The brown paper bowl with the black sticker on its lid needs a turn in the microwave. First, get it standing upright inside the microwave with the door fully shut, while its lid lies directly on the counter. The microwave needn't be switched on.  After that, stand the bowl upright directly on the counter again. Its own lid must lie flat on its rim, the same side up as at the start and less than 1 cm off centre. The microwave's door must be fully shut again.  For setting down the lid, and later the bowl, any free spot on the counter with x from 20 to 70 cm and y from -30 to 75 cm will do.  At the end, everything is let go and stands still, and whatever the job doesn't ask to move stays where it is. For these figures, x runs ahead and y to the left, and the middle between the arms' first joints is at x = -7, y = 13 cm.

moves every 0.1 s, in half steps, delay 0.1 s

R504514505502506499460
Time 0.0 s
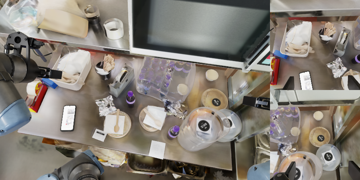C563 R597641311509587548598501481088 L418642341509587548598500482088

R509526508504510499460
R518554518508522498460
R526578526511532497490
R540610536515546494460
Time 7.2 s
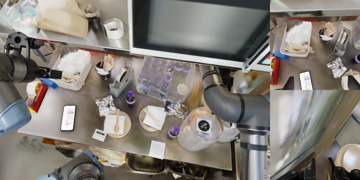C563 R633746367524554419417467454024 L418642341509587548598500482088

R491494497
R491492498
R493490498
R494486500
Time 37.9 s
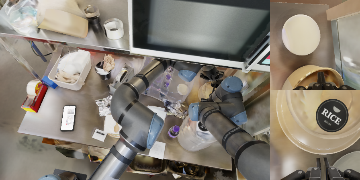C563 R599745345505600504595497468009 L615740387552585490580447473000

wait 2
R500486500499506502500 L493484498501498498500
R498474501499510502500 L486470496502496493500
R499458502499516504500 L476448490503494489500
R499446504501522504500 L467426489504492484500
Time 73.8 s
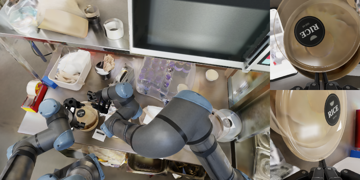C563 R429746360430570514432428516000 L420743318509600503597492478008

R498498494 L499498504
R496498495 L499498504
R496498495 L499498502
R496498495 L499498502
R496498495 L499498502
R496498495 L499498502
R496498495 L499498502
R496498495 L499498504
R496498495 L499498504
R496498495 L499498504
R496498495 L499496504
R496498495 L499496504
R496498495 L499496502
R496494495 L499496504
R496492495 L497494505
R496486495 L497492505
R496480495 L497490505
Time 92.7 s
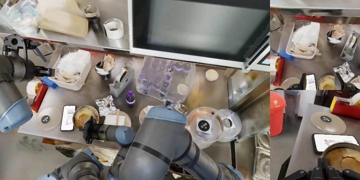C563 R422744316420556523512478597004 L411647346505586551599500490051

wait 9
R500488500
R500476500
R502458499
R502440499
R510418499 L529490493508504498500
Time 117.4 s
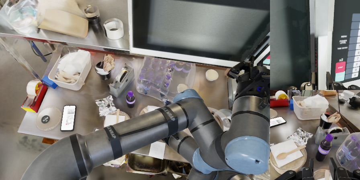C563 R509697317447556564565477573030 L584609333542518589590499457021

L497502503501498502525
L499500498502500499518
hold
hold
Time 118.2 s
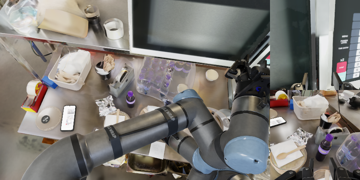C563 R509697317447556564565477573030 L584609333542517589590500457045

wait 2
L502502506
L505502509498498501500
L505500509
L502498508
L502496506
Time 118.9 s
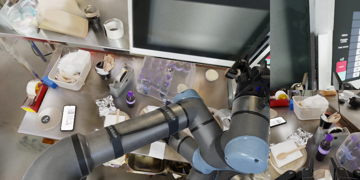C563 R509697317447556564565477573030 L584610334542518589591500458045

L499498504
hold
hold
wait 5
L502500499500500500460
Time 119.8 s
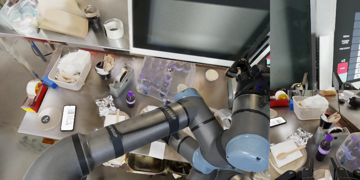C563 R509697317447556564565477573030 L584609334541518589591500458045

L502500499500500500460
L502500499500500500460
hold
L499500498500500500469
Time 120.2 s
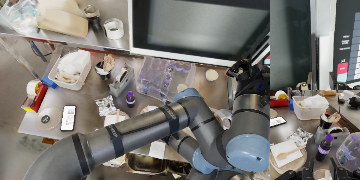C563 R509697317447556564565477573030 L584609334542518589591500458021

L496500501500498500480
L498500501500498500480
L498500501500498500480
hold
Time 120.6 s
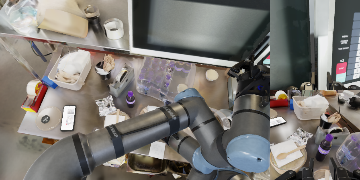C563 R509697317447556564565477573030 L584609334541518589591500458021

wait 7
L496500493501500502490
L494500485501502502490
L486500469
L482500453500504500490
L472500429500506500490
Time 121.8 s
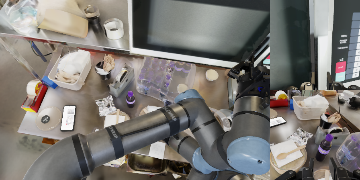C563 R509697317447556564565477573030 L584609332542518589591500458021

L462500409500508500490
L450500390500510500490
L439500374500512500490
L427500367502512499490
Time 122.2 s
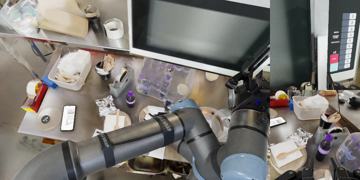C563 R509697317447556564565477573030 L580609320545518588589500455020

L419500363502512499490
L410500366502512499490
L404498368500512500490
L397498372500512500490
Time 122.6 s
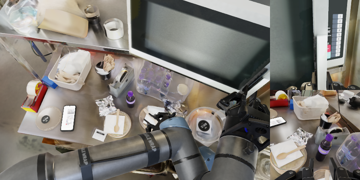C563 R509697317447556564565477573030 L570609304549517585587500450020

L390498376500514500490
L383498382500514500490
L378498386500514500490
L372498394499514498490
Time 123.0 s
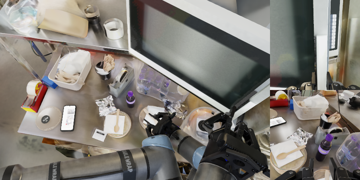C563 R509697317447556564565477573030 L558609290554518582584501445020

L368498400499512498490
L363498405499512498490
L359498413499512498490
L353498421500514500490
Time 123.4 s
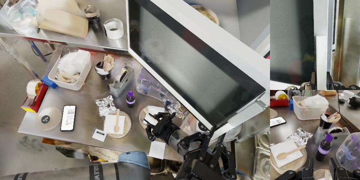C563 R509697317447556564565477573030 L542609278558518580581500441021

L350498426500514500490
R514482498500506500500 L347498435500514500490
R528464496500510500500 L345498442500514500490
R554428492500518500500 L341500451499514498490
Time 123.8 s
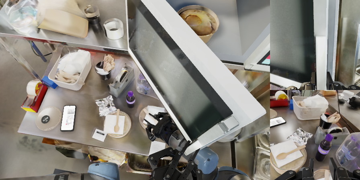C563 R510696317448556565566477572030 L524609269562518576577500437021

R576394490500524500500 L339500458501514498490
R591358490500528500500 L340500467501514498490
R602334491500530500500 L340500475501514498490
R602308492500528500500 L353500483500512500490
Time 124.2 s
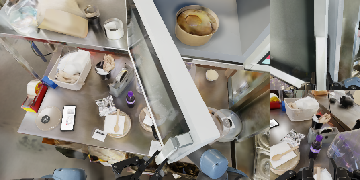C563 R519683316455556570572477565030 L505609264567518572574500432021

R600290493500526500500 L367500490500510500490
R595276497500520500500 L394500494500508500490
R592268500501516502500 L416502498500506500490
R585264512501510502500 L445502498
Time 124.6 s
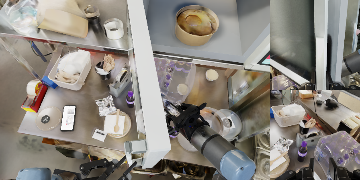C563 R530658316462556574579477557030 L490609263569518570571500429020

R578262523503502503500 L466502498
R568262540503494503500 L480502497
R560264553505486503500 L491502498
R548284577505484503500 L495502497
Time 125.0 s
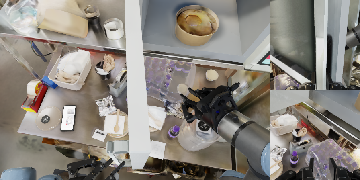C563 R539629319462555574579478557030 L486609263570518569570500429020

R539306597505482503500
R525352620505486503500
R513394636505490503500
R505436628502494501500 L503502497
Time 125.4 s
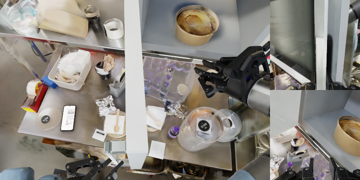C563 R543608331456553573575478562030 L486609263570518569570500429020

R498464618 L503502497
R498482584 L503502497
R497492553 L503502497
R498496530 L503502497
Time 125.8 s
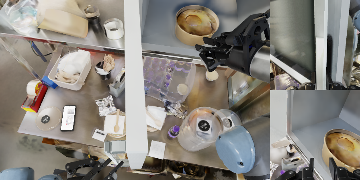C563 R543603344455552572575477563030 L486609263570518569570500429020

R498498515 L503502497
R498498507 L503502497
R499498504 L503502497
L503502497
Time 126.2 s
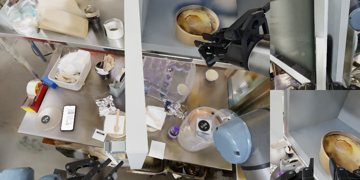C563 R543603346455552572575477563030 L486609263570518569570500429020

L503502497
L503502497
L503502497
L503502497
L503502497
L503502497
R492498515 L503502497
R482496530 L503502497
R469494555 L503502497
R457494573 L503502497
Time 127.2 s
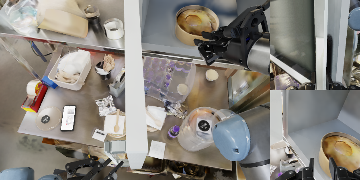C563 R542603348455552572575477563030 L486609263570518569570500429020

R455504578 L503502497
R454512576 L503502497
R461522566 L503502497
R466530554 L503502497
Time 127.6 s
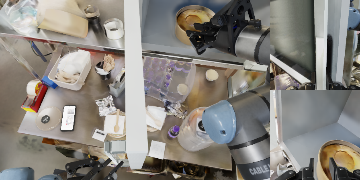C563 R536603357455552572575477563030 L486609263570518569570500429020

R475532541 L503502497
R480532531 L503502497
R485530521 L503502497
R490528516 L503502497
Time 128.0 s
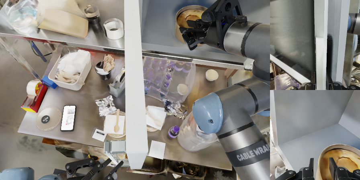C563 R534607362455552573575477563030 L486609263570518569570500429020

R493522511 L503502497
R495516506 L503502497
R497510503500500500470 L503502497
R496506501500500500470 L503502497
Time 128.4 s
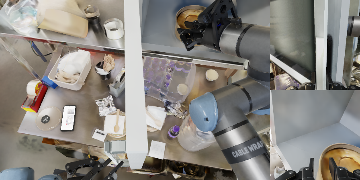C563 R533609363455552573575477563030 L486609263570518569570500429020

R498506501500500500470 L503502497
R498504501 L503502497
R498504501499500498486 L503502497
L503502497
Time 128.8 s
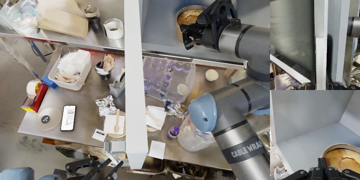C563 R533609363455552573575477562003 L486609263570518569570500429020

L503502497
L503502497
L503502497
L503502497
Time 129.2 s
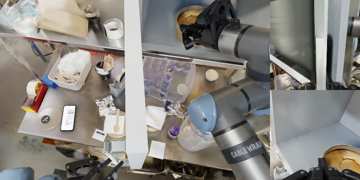C563 R533609363455552573575477562003 L486609263570518569570500429020

L503502497
L503502497
L503502497
L503502497
L503502497
L503502497
L503502497
L503502497
L503502497
L503502497
L503502497
L503502497
L503502497
L503502497
L503502497
R500498500 L503502497
R501492498 L503502497
R501484496 L503502497
R500476494 L503502497
R501476496 L503502497
R501478496 L503502497
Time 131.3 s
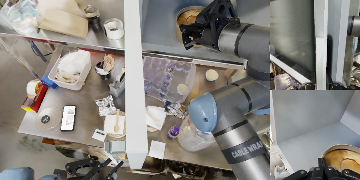C563 R533608362456553572574477563003 L486609263570518569570500429020

R501482498 L503502497
R501486498 L503502497
R501488498 L503502497
R501490498 L503502497
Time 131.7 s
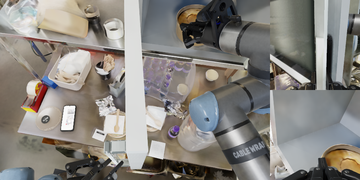C563 R533607362456553572574477563003 L486609263570518569570500429020

R501492498 L503502497
R502494499 L503502497
L503502497
L503502497
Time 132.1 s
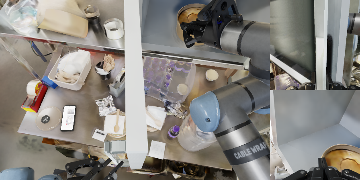C563 R533606362456553572574477563003 L486609263570518569570500429020

L503502497
L503502497
L503502497
R501498489 L503502497
R501492477 L503502497
R501490456 L503502497
R503492439500502500498 L503502497
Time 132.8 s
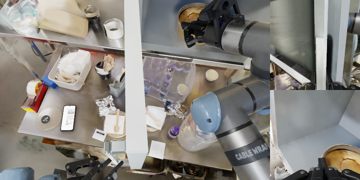C563 R533605361456552573575477562003 L486609263570518569570500429020

R503494411500506500498 L503502497
R504496388500508500498 L503502497
R507498364500512500498 L503502497
R509500347500514500498 L503502497
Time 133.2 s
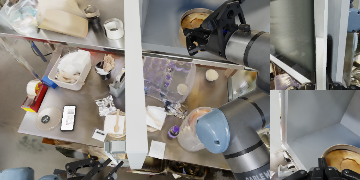C563 R533604350457552574576477561003 L486609263570518569570500429020

R510502336500514500498 L503502497
R512504330500514500498 L503502497
R509526334500514500498 L503502497
R507548341500512500498 L503502497
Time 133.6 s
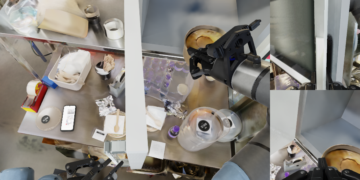C563 R534603329462552576580477556003 L486609263570518569570500429020

R497598378500508500498 L503502497
R491640413500502500498 L503502497
R481676451 L503502497
R474700476502494499498 L503502497
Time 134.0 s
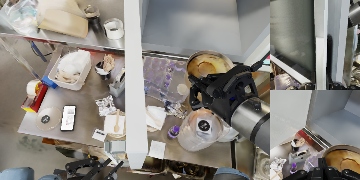C563 R534615315464552577581477554003 L486609263570518569570500429020

R469712493502492499498 L520502498
R468720499500492500498 L535502498500498500490
R468724503500492500498 L565502499
R468726505499490498498 L590502500500494500490
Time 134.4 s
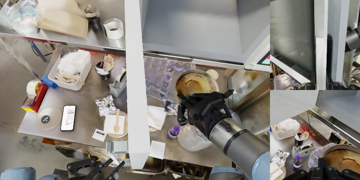C563 R530640314461552576580477556003 L488609263570518569570500429020

R464724506499490498498 L616502505500492500490
R458722506499486498498 L634500510500488500490
R446710508499482498498 L647500517500486500490
R435700507499478498498 L654502525500486500490
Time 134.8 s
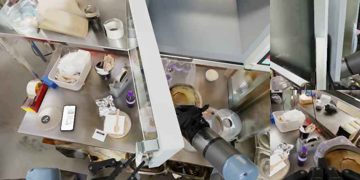C563 R524666315458552574577477560003 L502609264568518571573500431021

R427678507499476498498 L656502533500486500490
R423660506499474498498 L656502541500486500490
R429634507499474498498 L655502550500486500490
R435612505499476498498 L655502556500486500490
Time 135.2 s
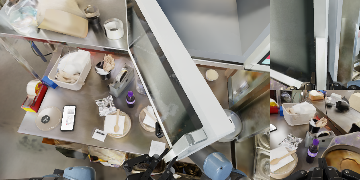C563 R515687317451552570570476567003 L520609268564518575576500435021

R455578503500482500498 L651502565500486500490
R471550502500490500498 L647502573502486499490
R485530500 L643502580501486498490
R494516500 L639502588502486499490
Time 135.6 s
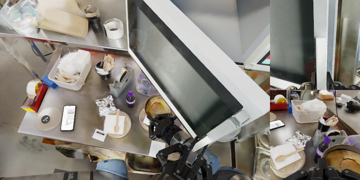C563 R510696317446552566565476572003 L538609276559518579580500440021

R498510499 L633502596500486500490
R499506498 L628502601500486500490
R499504498 L622502610500486500490
L618502615500486500490
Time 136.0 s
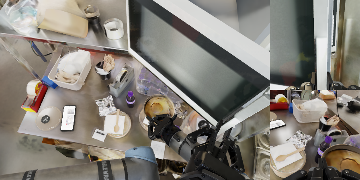C563 R509697317446552566565476572003 L554609287555518582583500444020

L611504621500486500490
L605504627500486500490
L598504632500486500490
L593504637500484500490
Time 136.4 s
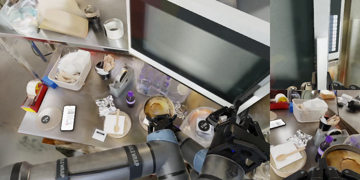C563 R509697317446552566565476572003 L568609301551518584586500448020

L584504640500484500490
L576504642500484500490
L563504634500486500490
L551504622500488500490
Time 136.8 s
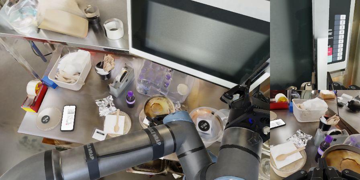C563 R509697317446552566565476572003 L578609317546518587588500453020

L538504599500490500490
L528504581502492499490
L517504556502494499490
L509504537
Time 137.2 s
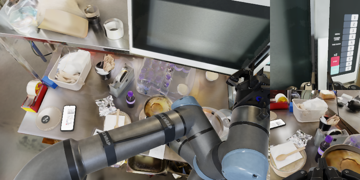C563 R509697317446552566565476572003 L583609328543518588590500456021

L504504522
L500504513
L498504509
L498504507
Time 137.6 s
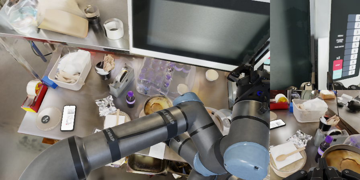C563 R509697317446552566565476572003 L583609330543517589590500456021

L497504505
L497504505
L497504505
L497504505
L497504505
L497504505
L497504505
L497504505
L497504505
L498504507
L498504509
L500504513
L501504516
L499504519
L500504521
L500504521
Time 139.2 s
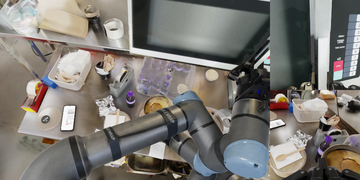C563 R509697317446552566565476572003 L584609331543517589590499456021

L499504523
L498504521
L497504518
L496504516
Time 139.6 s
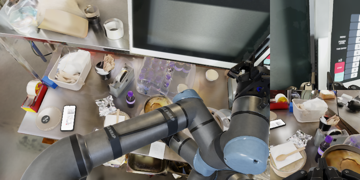C563 R509697317446552566565476572003 L584609333543517588590499456021

L496504514
L495504512
L495504512
L495504510
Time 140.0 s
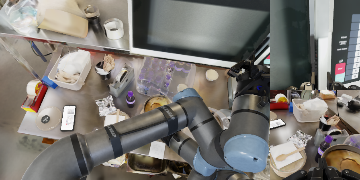C563 R509697317446552566565476572003 L584609334543517589590499456021

L495504510
L495504510501496502525
L495504510501496502525
L494504508501496502525
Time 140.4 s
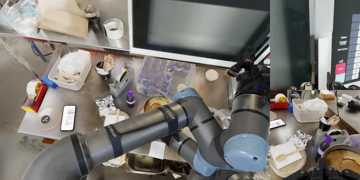C563 R509697317446552566565476572003 L585609334543517588590500456021

L494504508501496502525
L499504502500498500518
L502504499
L504504499
